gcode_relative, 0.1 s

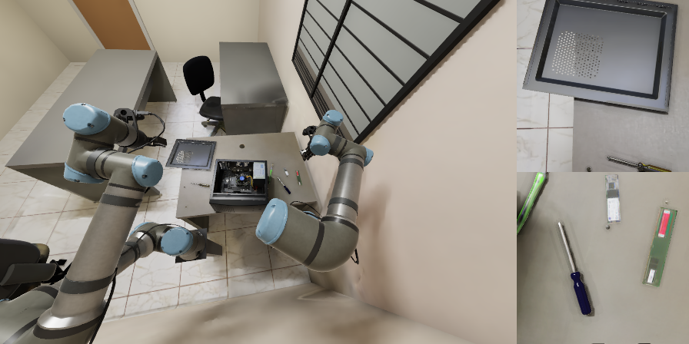R 354 -388 359, 6 1 -100, 16 -99 0, 18. L 379 373 519, 47 1 -88, 0 -100 -1, 88. Camera -110 5 1075, 48 -12 -87, -13 -99 6

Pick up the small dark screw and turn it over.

T1 G91 G1 X1.7 Y0.8 Z-5.4 A-0.1 B0.0 C1.1 S17.3
